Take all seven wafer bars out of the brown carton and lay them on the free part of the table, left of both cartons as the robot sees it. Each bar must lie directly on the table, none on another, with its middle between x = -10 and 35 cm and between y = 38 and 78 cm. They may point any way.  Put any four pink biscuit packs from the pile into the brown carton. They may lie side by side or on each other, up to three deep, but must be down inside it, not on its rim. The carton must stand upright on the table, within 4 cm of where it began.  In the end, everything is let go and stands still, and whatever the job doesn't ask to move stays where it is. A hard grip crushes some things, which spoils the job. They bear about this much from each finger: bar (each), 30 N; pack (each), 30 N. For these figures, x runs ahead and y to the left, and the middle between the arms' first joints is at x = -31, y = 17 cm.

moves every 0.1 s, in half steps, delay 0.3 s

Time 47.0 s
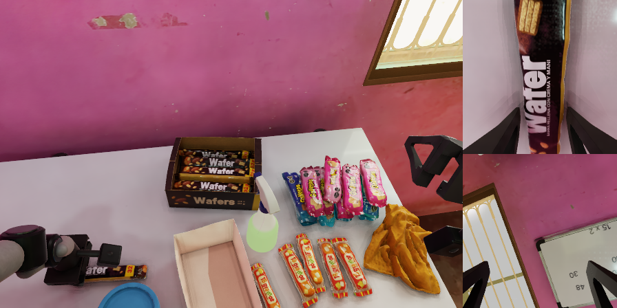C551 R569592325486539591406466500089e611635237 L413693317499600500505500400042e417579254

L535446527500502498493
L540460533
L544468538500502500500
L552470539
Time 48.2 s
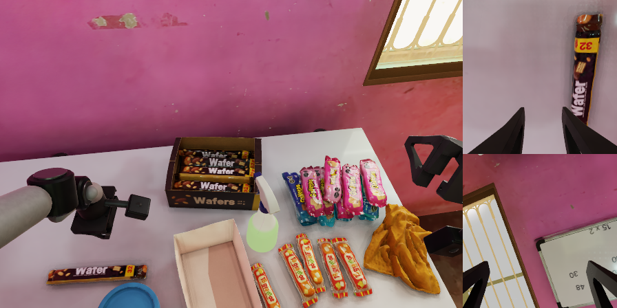C551 R569592325486539591406466500089e611635237 L431671334500600501500501400034e421572258

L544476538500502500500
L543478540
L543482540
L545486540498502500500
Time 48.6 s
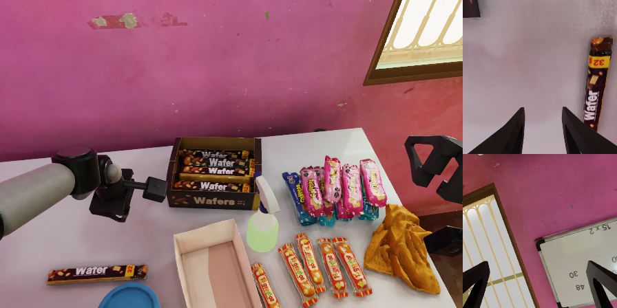C551 R569592325486539591406466500089e611635237 L439667342500600500498500400034e424572264

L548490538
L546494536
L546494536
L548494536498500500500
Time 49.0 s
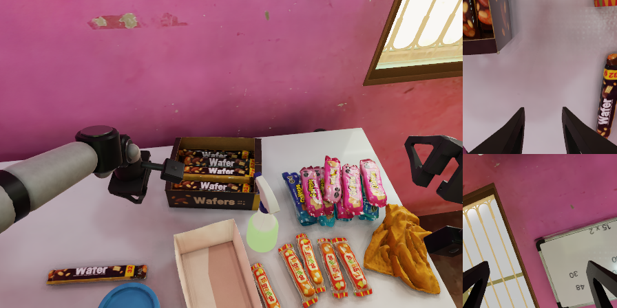C551 R569592325486539591406466500089e611635237 L447662351499600502496502400034e428572271

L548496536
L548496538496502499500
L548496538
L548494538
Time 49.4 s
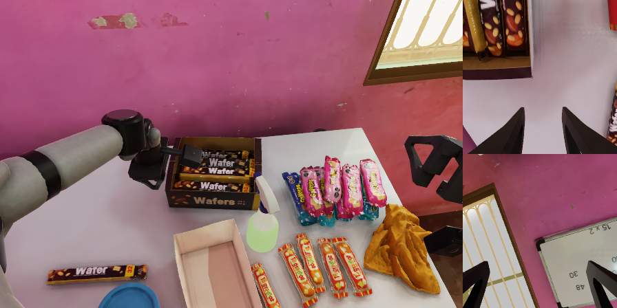C551 R569592325486539591406466500089e611635237 L456661359500600502495502400034e433574279

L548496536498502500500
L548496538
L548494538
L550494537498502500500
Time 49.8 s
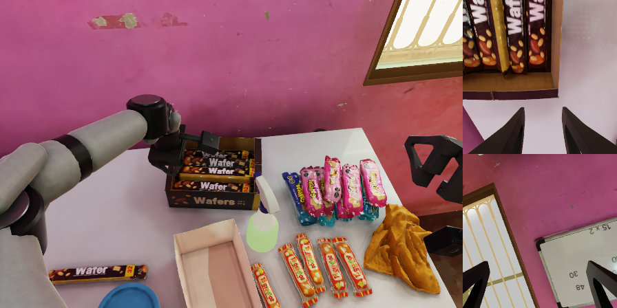C551 R569592325486539591406466500089e611635237 L465660368500600501494501400034e440577286

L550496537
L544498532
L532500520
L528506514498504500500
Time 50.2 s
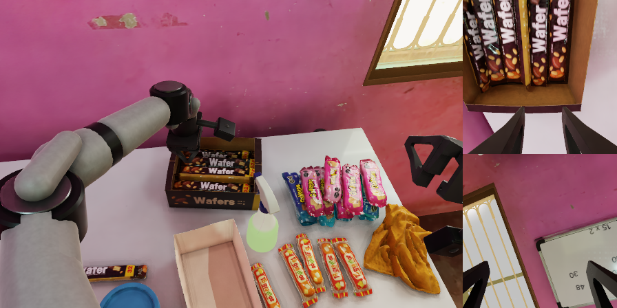C551 R569592325486539591406466500089e611635237 L473658376500600501493501400034e447580292

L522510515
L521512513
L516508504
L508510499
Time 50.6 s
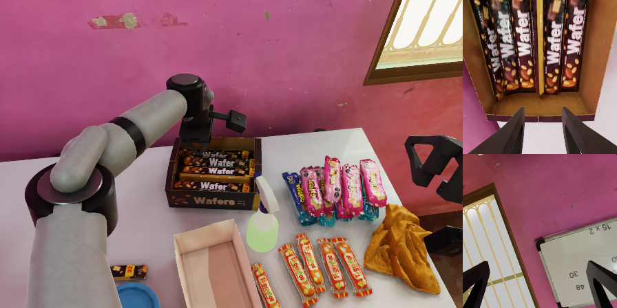C551 R569592325486539591406466500089e611635237 L479658381499600502492502400034e454583296

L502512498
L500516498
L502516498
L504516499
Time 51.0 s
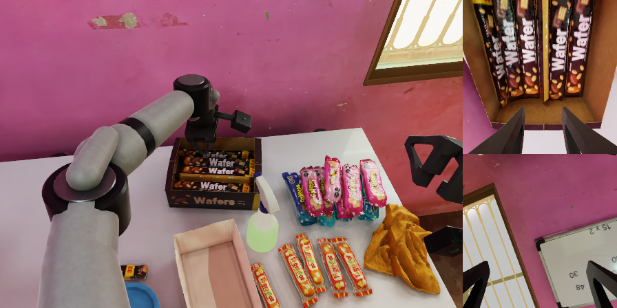C551 R569592325486539591406466500089e611635237 L481660383499600501492501400034e456585298

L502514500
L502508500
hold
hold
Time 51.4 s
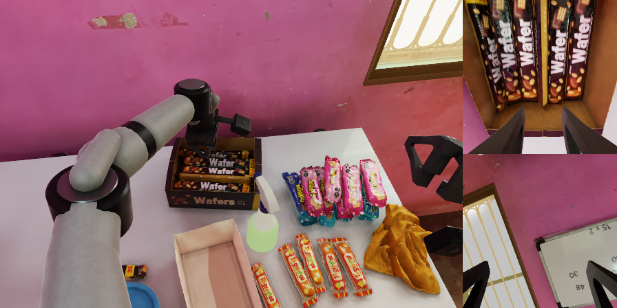C551 R569592325486539591406466500089e611635237 L481663382500600500492500400034e456586298

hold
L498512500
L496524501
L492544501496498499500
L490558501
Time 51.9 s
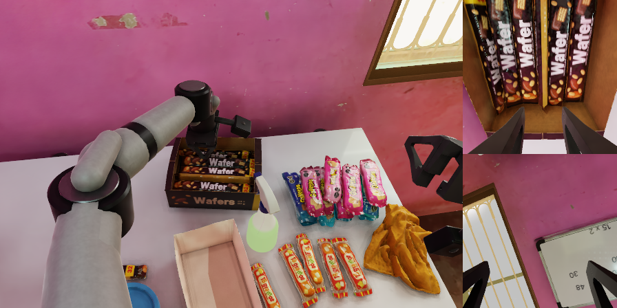C551 R569592325486539591406466500089e611635237 L481664383500600501492501400034e457587299

L492564499
L496562499498500500500
L498560500
L502560498
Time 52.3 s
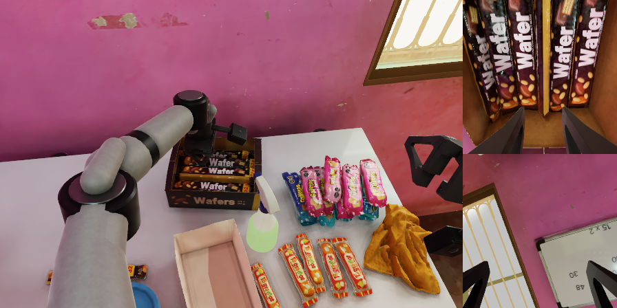C551 R569592325486539591406466500089e611635237 L479672383499600499492499400034e458592300

L506556497
L506550497
L506528499498500498495
L504508499498498498495
